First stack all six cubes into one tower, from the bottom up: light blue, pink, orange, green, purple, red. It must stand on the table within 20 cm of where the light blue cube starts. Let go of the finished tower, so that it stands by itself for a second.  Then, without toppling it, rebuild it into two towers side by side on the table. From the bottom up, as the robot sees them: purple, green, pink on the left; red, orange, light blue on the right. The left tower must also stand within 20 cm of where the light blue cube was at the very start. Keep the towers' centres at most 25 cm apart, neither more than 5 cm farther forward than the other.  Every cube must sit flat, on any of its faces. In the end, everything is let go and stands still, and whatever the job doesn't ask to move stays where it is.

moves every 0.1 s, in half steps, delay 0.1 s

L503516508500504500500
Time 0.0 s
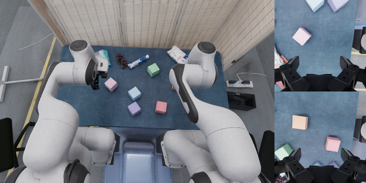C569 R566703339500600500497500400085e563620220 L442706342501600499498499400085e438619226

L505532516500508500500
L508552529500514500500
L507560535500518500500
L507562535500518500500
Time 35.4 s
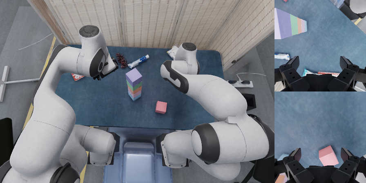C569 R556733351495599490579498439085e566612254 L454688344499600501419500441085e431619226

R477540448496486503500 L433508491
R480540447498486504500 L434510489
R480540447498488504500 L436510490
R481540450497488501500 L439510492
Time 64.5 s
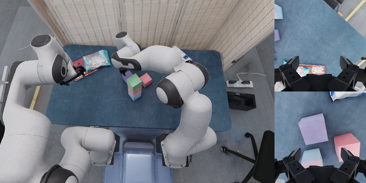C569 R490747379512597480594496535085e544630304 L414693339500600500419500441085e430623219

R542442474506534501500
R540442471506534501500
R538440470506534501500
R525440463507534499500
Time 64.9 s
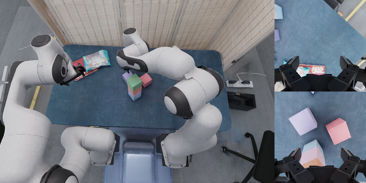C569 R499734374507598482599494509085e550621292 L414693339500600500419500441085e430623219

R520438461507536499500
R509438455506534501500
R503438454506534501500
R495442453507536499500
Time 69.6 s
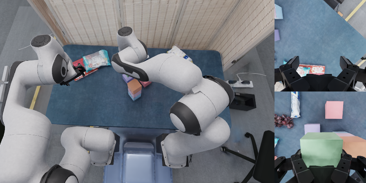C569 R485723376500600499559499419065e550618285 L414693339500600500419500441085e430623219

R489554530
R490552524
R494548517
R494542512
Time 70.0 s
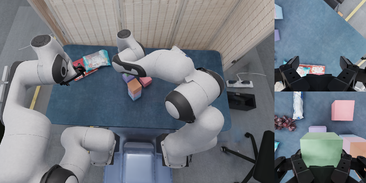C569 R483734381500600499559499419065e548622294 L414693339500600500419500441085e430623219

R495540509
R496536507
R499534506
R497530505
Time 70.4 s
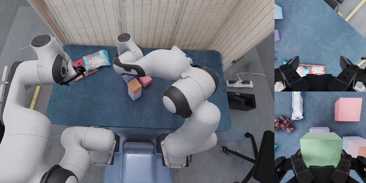C569 R483742382500600499559499419064e547625298 L414693339500600500419500441085e430623219

R498528504
R498526504
R499514502
R499514502
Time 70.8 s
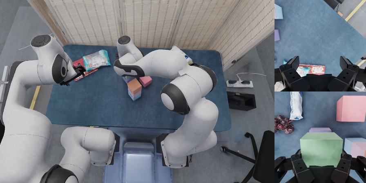C569 R483747383500600499559499419064e546626300 L414693339500600500419500441085e430623219

R500514500
R500514500
R499514502
R499512502
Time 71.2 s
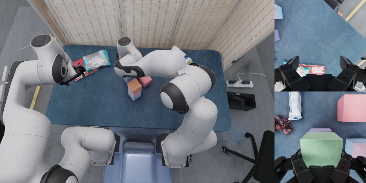C569 R483749383500600499559499419064e546627302 L414693339500600500419500441085e430623219

R499512502
R499512502
R500512500
R500510500
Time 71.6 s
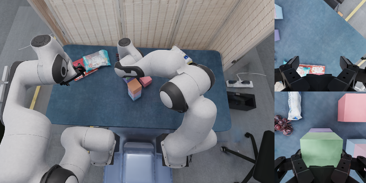C569 R483751383500600499559499419064e545628302 L414693339500600500419500441085e430623219

R500506500
hold
hold
hold
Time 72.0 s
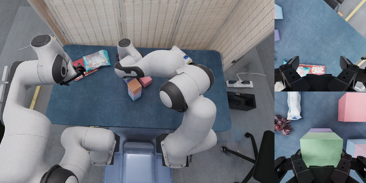C569 R483752383500600499559499419064e545628303 L414693339500600500419500441085e430623219

hold
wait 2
R501510503502502501490
R501522503
R500526500
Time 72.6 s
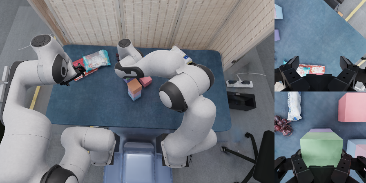C569 R483753383500600500558500419064e545628303 L414693339500600500419500441085e430623219

R498520499
R499506502500500500521
R500504500500500500521
R500502500500500500521
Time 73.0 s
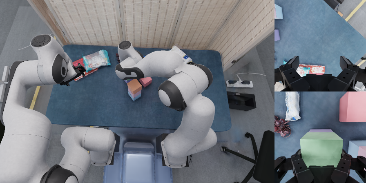C569 R483755383500600500558500419070e545629304 L414693339500600500419500441085e430623219

R500500500500500500515
R500482500500500500506
R500466500
R501434494
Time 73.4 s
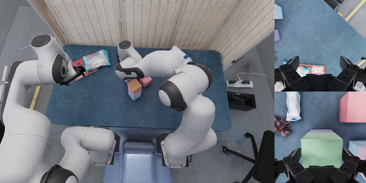C569 R483752384500600501558501419085e545627302 L414693339500600500419500441085e430623219

R502418487
R508402475
R513398466
R522412439
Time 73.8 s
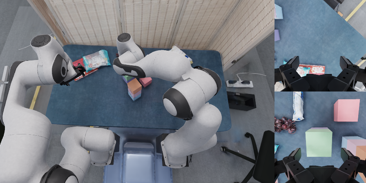C569 R484732380501600501558501419085e548621290 L414693339500600500419500441085e430623219

R526428421
R527464424
R521488441
R515504456
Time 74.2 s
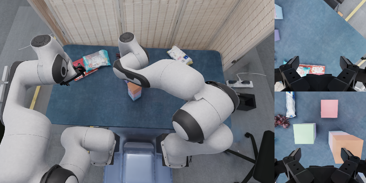C569 R489722365501600501558500419085e552614274 L414693339500600500419500441085e430623219

R515502458
R512498459
R513500462
R509506469
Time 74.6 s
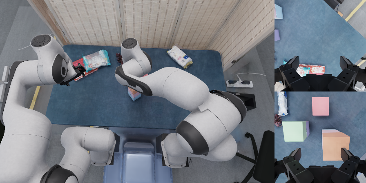C569 R492722357501600501558500419085e554613266 L414693339500600500419500441085e430623219

R510506471
R506506474
R506506476
R503506486
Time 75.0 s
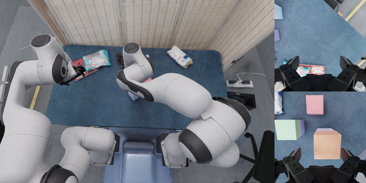C569 R494723352501600501558500419085e555612261 L414693339500600500419500441085e430623219

R504508488
R504508488
R504508488
R500508491
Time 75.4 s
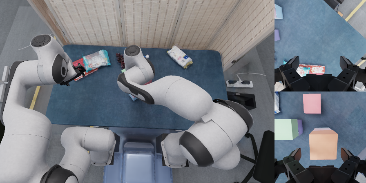C569 R495724350501600501558500419085e555612260 L414693339500600500419500441085e430623219

R500510491
R499510493
R500510496
R499510497
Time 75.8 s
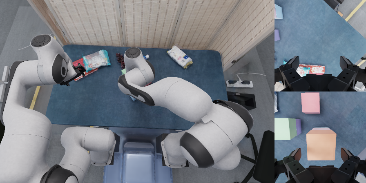C569 R495726349500600501558500419085e555612259 L414693339500600500419500441085e430623219

R499510497
R498506499
hold
hold
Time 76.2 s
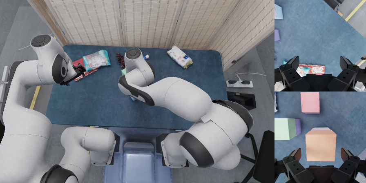C569 R495727349500600501558500419085e555612261 L414693339500600500419500441085e430623219

hold
R498520499
R498540499
R500556500
R501554503
R501536503
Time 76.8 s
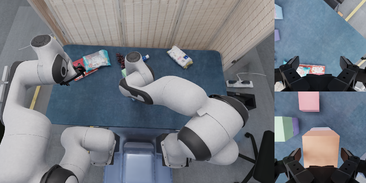C569 R495736349500600500559500419085e554612265 L414693339500600500419500441085e430623219

R501524503
R502508501500500500460
R503502499500500500460
R500498500500500500460
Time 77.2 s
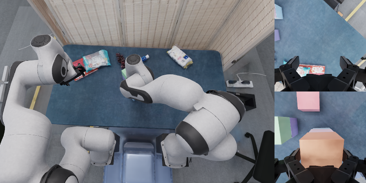C569 R495739349500600500558500419073e553613268 L414693339500600500419500441085e430623219

R500496500500500500460
R506484505500500500460
R512472511498500499460
R527470531498500499460
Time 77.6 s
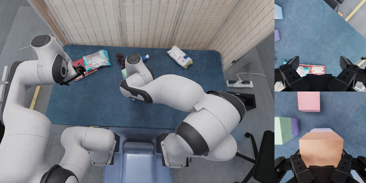C569 R496736350500600500558500419066e553613268 L414693339500600500419500441085e430623219

R536480548
R544494558
R543502556
R538506553
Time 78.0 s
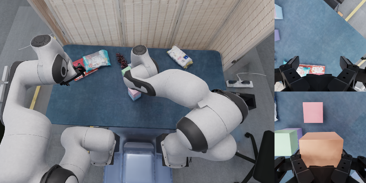C569 R504734361500600500558500419066e555613271 L414693339500600500419500441085e430623219

R539508551
R535514547
R530518542
R522524531
